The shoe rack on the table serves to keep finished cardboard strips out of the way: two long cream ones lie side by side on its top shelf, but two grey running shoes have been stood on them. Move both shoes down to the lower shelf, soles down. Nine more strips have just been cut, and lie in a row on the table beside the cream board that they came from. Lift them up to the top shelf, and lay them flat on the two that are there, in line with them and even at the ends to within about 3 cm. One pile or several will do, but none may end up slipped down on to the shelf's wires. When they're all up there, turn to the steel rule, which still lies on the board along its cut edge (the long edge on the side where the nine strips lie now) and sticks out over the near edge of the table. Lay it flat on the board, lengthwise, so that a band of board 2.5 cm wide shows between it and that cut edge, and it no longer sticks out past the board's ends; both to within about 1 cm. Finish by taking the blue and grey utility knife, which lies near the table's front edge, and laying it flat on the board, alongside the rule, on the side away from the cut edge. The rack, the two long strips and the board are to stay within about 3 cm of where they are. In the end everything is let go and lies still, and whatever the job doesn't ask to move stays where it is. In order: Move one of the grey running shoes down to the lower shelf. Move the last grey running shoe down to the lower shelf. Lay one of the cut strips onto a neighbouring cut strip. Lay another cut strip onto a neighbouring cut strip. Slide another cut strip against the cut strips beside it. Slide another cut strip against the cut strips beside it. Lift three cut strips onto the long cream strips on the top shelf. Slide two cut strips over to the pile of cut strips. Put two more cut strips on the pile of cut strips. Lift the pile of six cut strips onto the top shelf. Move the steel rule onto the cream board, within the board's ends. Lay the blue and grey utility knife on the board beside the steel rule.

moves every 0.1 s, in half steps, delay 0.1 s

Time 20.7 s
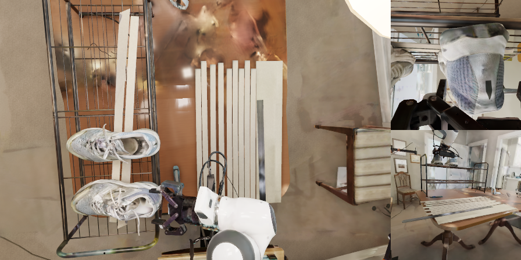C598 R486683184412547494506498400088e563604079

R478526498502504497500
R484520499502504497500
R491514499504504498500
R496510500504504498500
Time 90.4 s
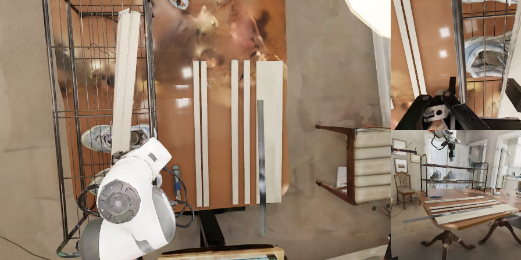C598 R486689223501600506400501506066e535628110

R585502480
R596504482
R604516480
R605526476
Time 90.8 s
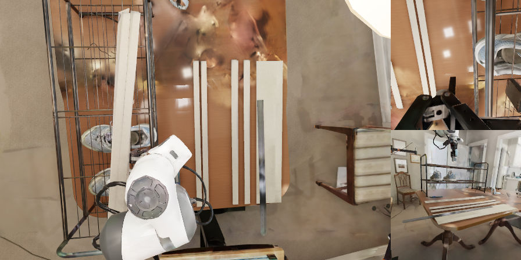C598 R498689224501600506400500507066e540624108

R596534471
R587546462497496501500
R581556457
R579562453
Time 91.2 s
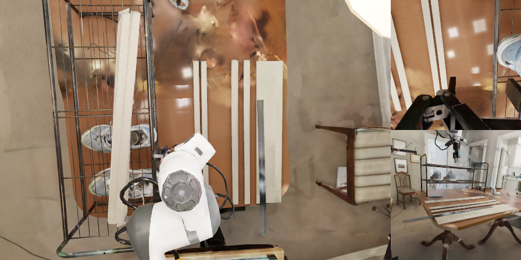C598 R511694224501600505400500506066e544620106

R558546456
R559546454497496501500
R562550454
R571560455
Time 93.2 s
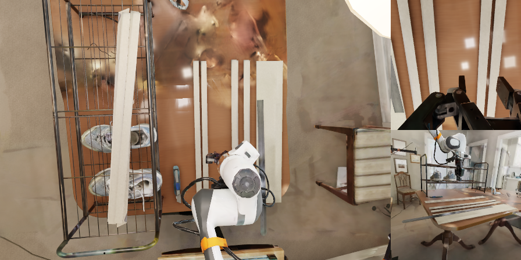C598 R552734212502600503400502502045e555616103

R547554466
R549556467
R551558468
R557566465
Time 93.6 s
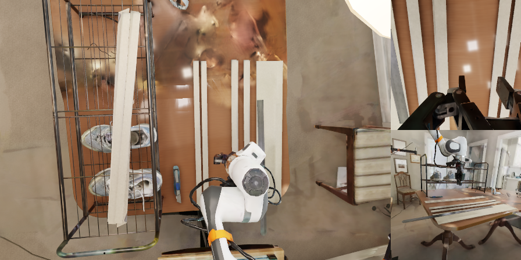C598 R561743210501600502400501500045e556617106

R546552468
R549556467e521506511
R551558468498498503500e524508515
R554566466
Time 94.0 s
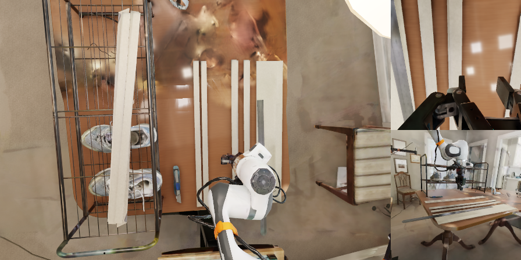C598 R568750208502600502400502500045e558619108

R542552470
R542554470499496502500
R542556470
R549564467
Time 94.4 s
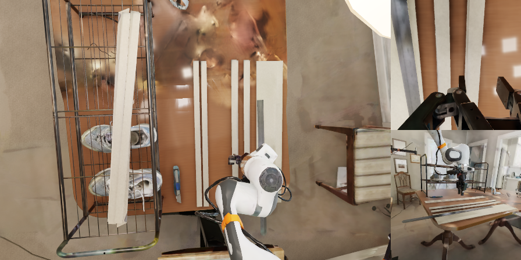C598 R577758206502600501400502499045e561622112

R538552469
R538552469
R534546472500498504500
R531544472
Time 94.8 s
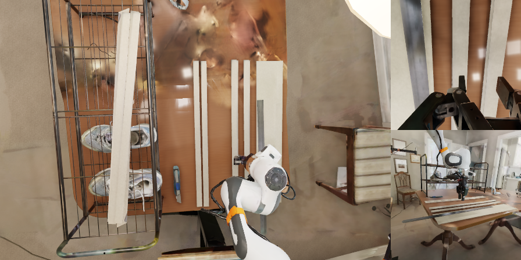C598 R584767203502600500400502498045e563625116

R530540474
R525534475
R518526478
R506522483
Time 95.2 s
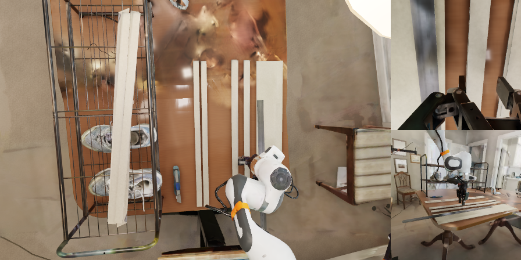C598 R590772201501600500400501498045e565628119

R500520486
R494514487
R496514488
R496516488
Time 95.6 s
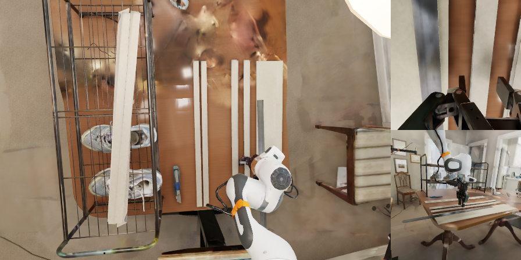C598 R591775201501600500400501498045e566629120

R497514489
R497514489
R496512491
R496510491
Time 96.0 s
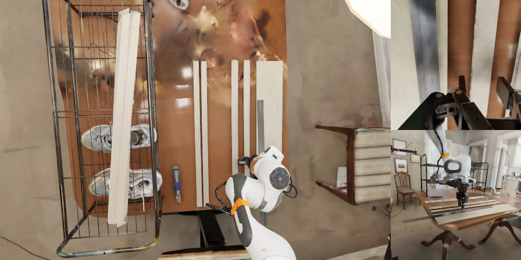C598 R591777200501600500400501498045e566630121

R498508492
R498506492
R498502492
R498502492
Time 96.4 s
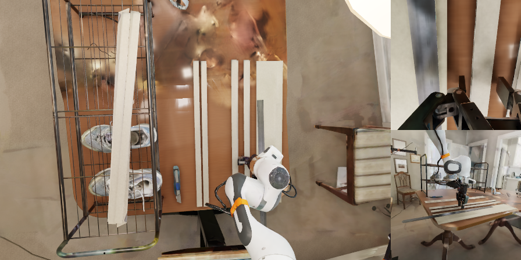C598 R591778200501600500400501498045e566631121

R498502492
R498500492
R498500492
R498500492
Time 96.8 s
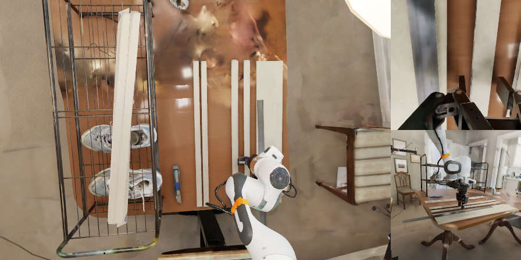C598 R591778200500600500400500498045e567631121

R498500492
R497498493
R498496496
R499494497
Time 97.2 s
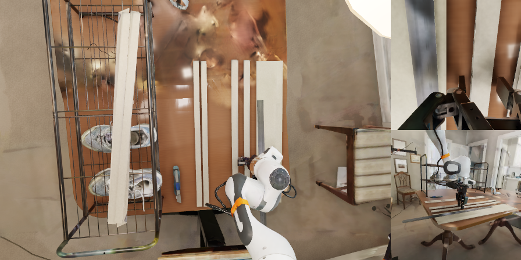C598 R590779199500600500400500497045e567631121

R498494499
R498494499
R499494497
R499496497
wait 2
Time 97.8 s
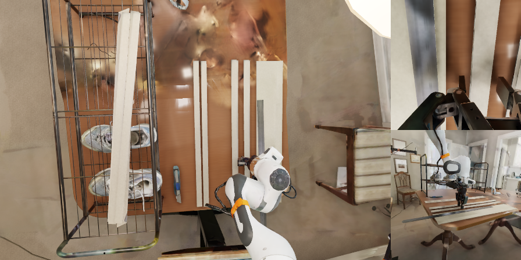C598 R590778199500600501400500498045e567630121

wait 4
R500504500
R500504500
R500504500
R501504503
hold
R501504503498498499460
R501504503498498499460
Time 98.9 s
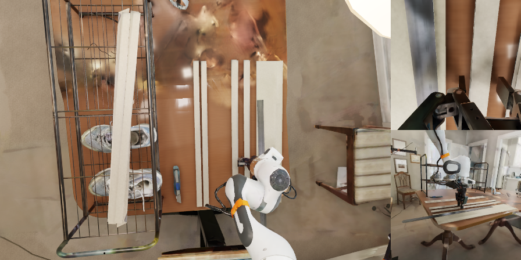C598 R590778199500600500400500497044e567630121

R501504503498500499460
R501502503498500499468
R501488503498500499476
R501474503498500499476
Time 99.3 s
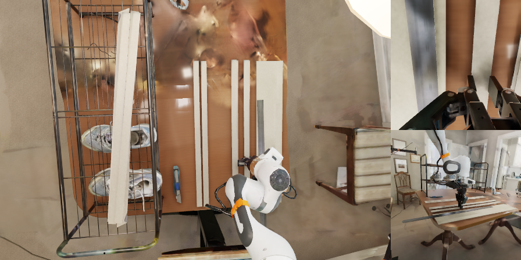C598 R590778199500600500400500497024e567630121

R501470503500502500476
R500468500
R472472496
R441478492
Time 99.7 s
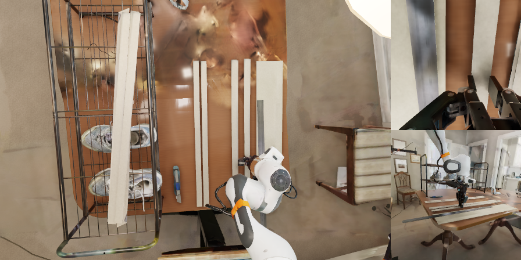C598 R590776200500600501400500497024e566629120

R431484490
R414488486
R411488484
R424488486
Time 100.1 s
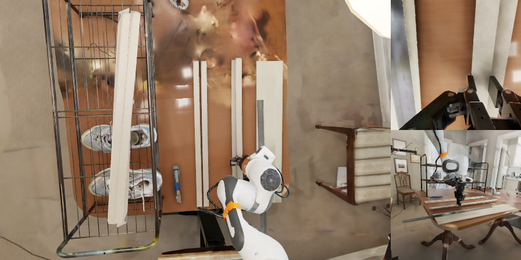C598 R579776200499600501400499496024e562629119

R421486486
R420486488499506497490
R429486489501506498490
R423486487
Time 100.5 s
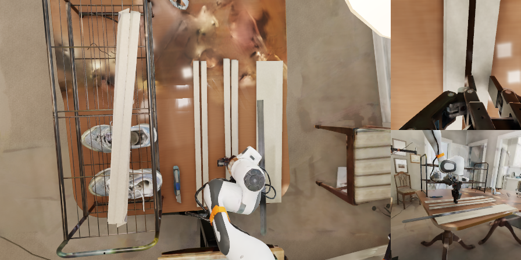C598 R566776200499600500400499497024e557628118

R420486488
R429488489
R424488490
R421490491
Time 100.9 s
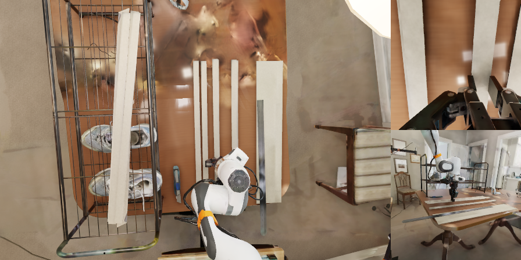C598 R552776199499600500400499497024e552628117

R441490492
R458494495
R473496497
R488500500
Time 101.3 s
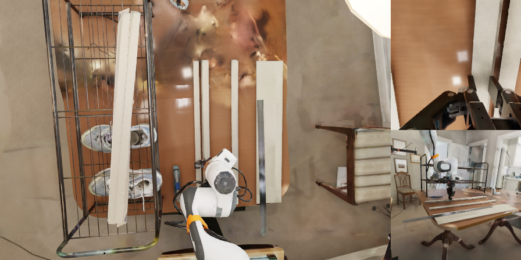C598 R544776198498600500400498497024e548628116

R496502502
R501504503
R501506503
R501506503
R501506503
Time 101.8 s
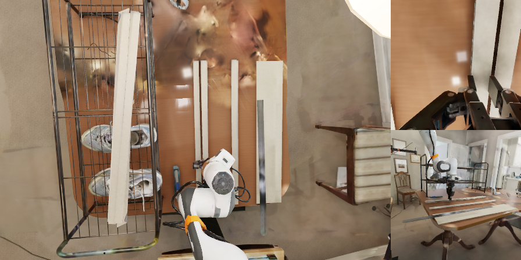C598 R543776197498600500400498497024e548628116

R502506504502502497519
R502504504502502497519
R502502504502502497519
R502502504502502497512
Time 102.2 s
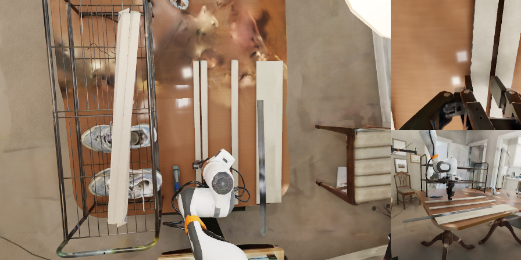C598 R543777197498600500400498497035e548628116

R502488504
R502474501
R529476502
R560478502
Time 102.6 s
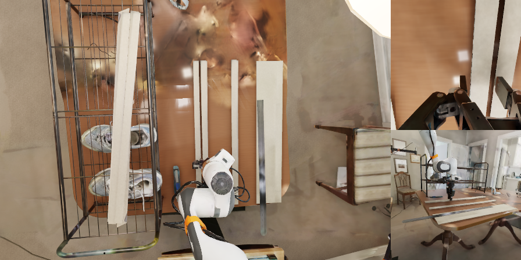C598 R543776198499600500400499498043e548628116

R589482501
R578486497
R581488494
R582488493497496501500
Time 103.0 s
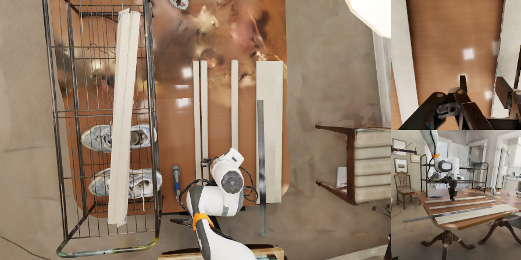C598 R553775200500600501400500500043e551628117

R590488492
R571488492
R569488491
R563488490
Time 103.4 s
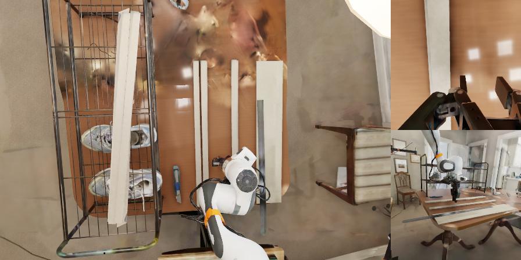C598 R564775200500600501400500499043e556628118

R560488490
R557490491
R549490493497496501500
R539490494
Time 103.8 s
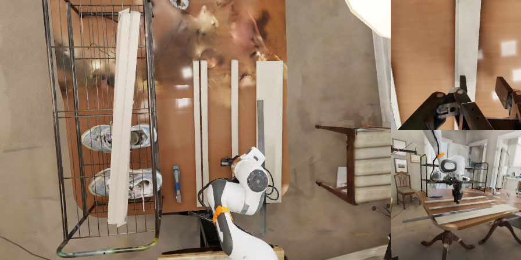C598 R573775200501600501400501499043e559628118

R523496493
R513502494
R508504495
R506508494
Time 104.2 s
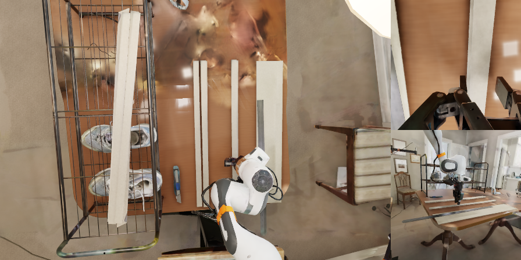C598 R576775200501600501400501499043e560628118

R505514496
R507514497
R506512499
R505510503
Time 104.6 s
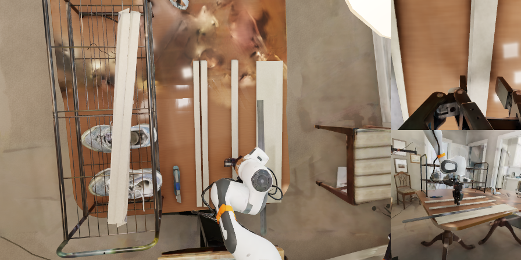C598 R576777199501600500400501498043e560629119

R504508505
R503506507
R505506508
R505504508
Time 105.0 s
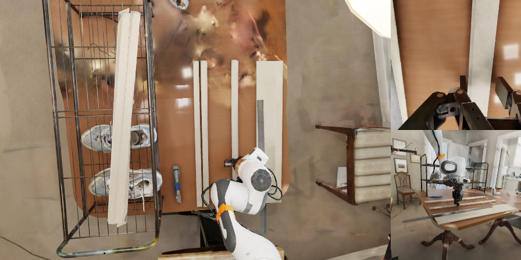C598 R576778198501600499400501498043e560629119

R505504508
R504504509
R504504509
R503502507
R501502506
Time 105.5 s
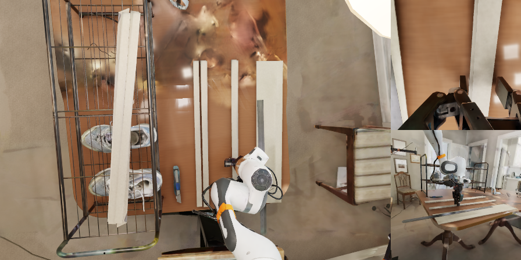C598 R577778199501600499400501497043e560629120

hold
hold
hold
hold
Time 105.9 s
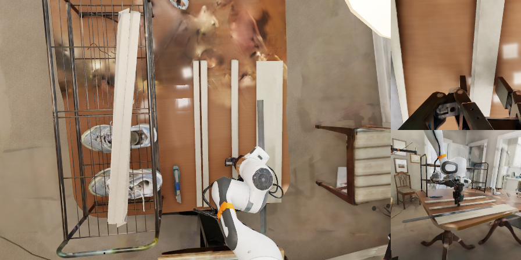C598 R577779199500600500400500497043e561630120

hold
hold
hold
R499500497500500500460
R499500497500500500460
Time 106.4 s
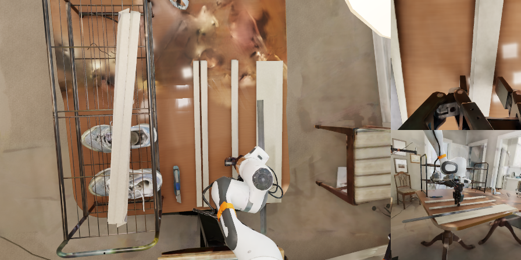C598 R577779199500600500400500497041e561630120

R499500497500500500460
R499500497500500500470
R499486497500500500476
R499472497500500500476
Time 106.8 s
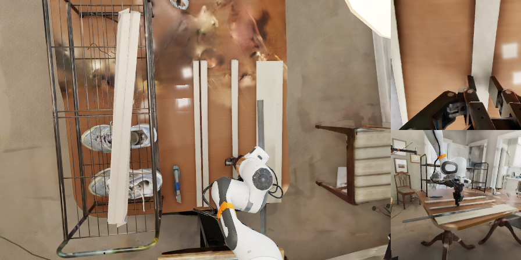C598 R577779199500600500400500497024e561630120

R499464497500500500476
R499458497502502501490
R471462494
R442472487
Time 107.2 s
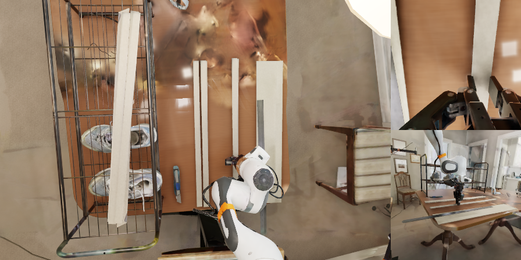C598 R576776201500600501400500497024e561629119

R418480480
R401484478
R396486478
R402486479
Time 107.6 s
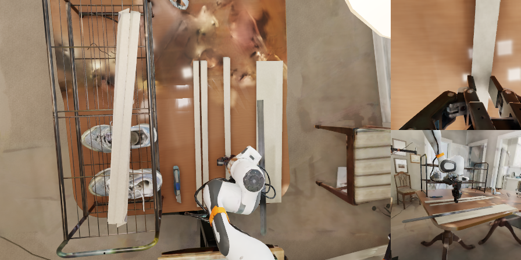C598 R565775201499600502400499496024e557628118

R407486479
R408486480497504498490
R419486482498504496490
R437490484
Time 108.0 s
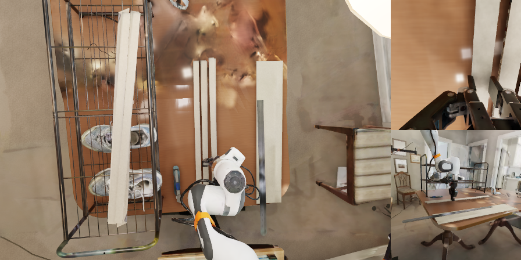C598 R550775200499600501400499496024e551628117

R454494487
R478498491
R493500493
R501502494
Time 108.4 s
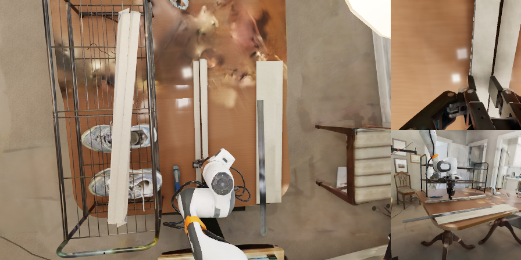C598 R542775199499600501400499497024e548628116

R503504495
R503504495
R502504497
R503500499499504497540
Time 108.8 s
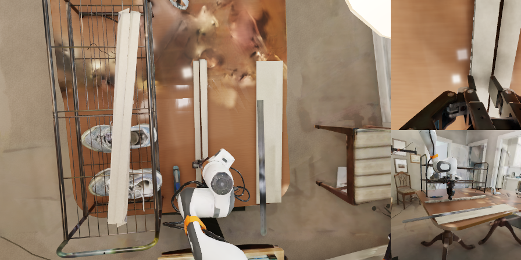C598 R542776198499600501400499497024e547628116

R503498499499504497540
R502498501499504497540
R502498501499504497539
R488494504502500497530
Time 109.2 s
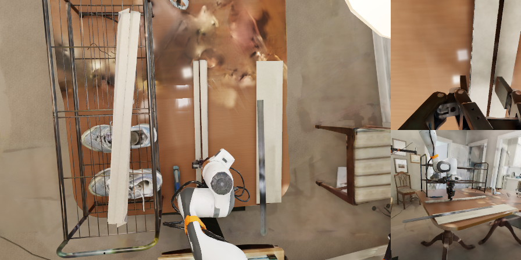C598 R542776198499600501400499498046e547628116

R476492504504498498521
R471492505506496499512
R476502504
R487510501
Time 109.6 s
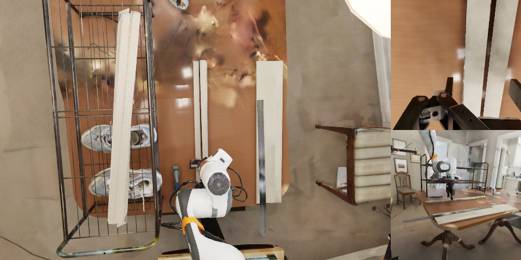C598 R540776199500600502400500497072e547628116

R496514500
R501520498
R500522500
R500520500
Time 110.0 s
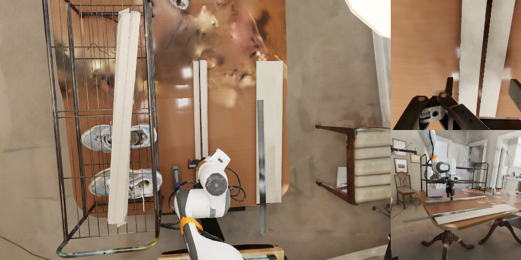C598 R539777199500600503400500497072e546629116

R499516502
R498512503
R498510503
R498508503
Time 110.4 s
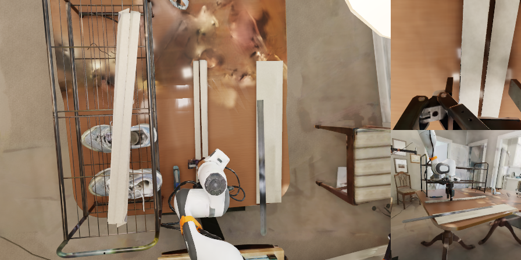C598 R539779198500600503400500496072e545630117

R498508503
R498506503
R498506503
R498506503
R498506503
R498504503
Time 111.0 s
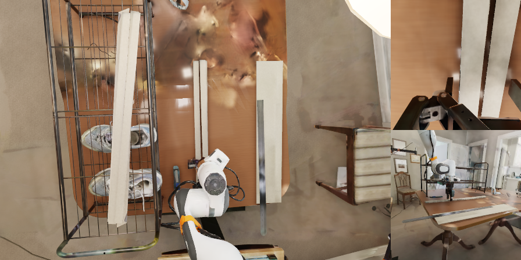C598 R539780198500600503400500496072e545631117

R501504503
hold
hold
hold
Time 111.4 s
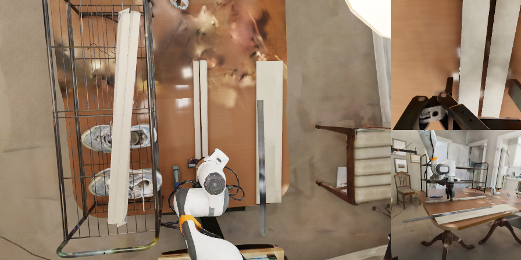C598 R539780199500600503400500496072e545631118

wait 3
R498494499
R498488499
R498488499500500500460
R499490497500500500460
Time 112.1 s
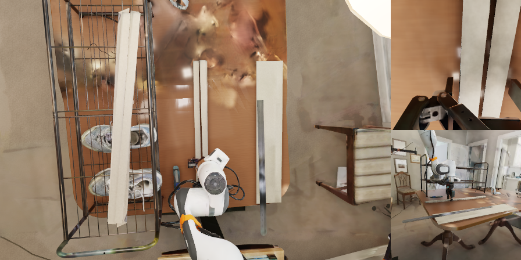C598 R539780199500600503400500496071e545631118

R500490496498500499460
R503496492498500499460
R505488489498500499460
R506476487497500498460
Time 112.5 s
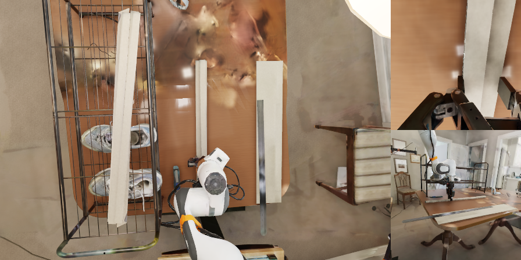C598 R538779200500600504400500496048e546631117

R504462486497500498460
R504446486497500498460
R501402491
R498362496
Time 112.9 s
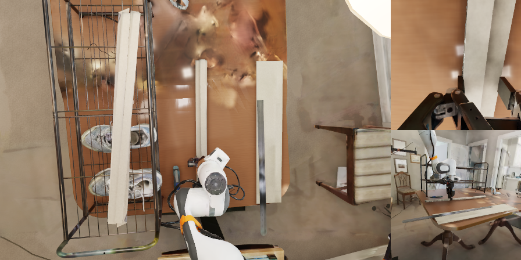C598 R538777201499600504400499497048e546629116

R486336508499502497490
R472324518
R464328524499504497490
R462336531498506496490
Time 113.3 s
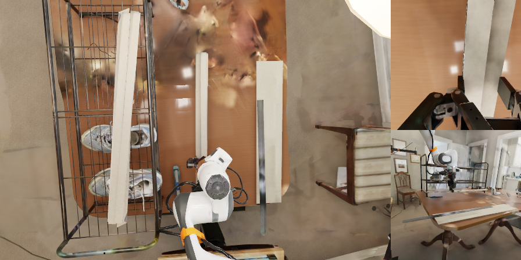C598 R535757205498600505400499498047e548621108

R463344533498506496490
R465348537499506494490
R466350540499506494490
R466350543499506494490
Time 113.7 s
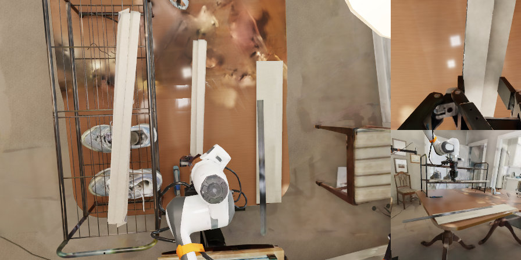C598 R527734211497600505400497501047e549617103

R465348544497506493490
R465348544498506492490
R457352542498506492490
R451358540500506493490
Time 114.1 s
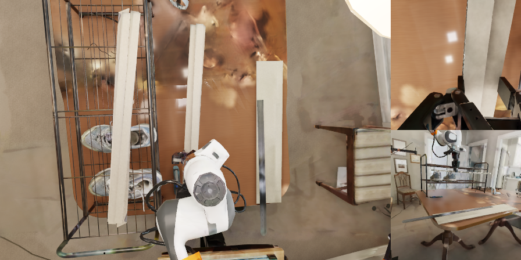C598 R520712218496600505400496503047e549616102

R432372530499506490490
R415384522499504490490
R395400512499502490490
R384412508499502490490
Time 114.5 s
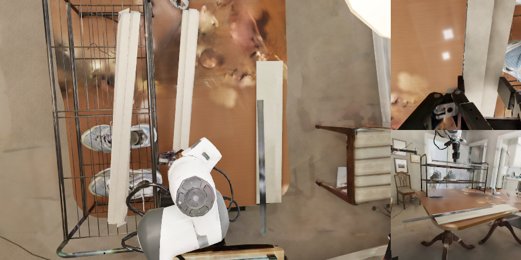C598 R509693221496600505400496505047e546618103

R387440503499502490490
R398462500499502490490
R407480498501502491490
R438488501501502491490
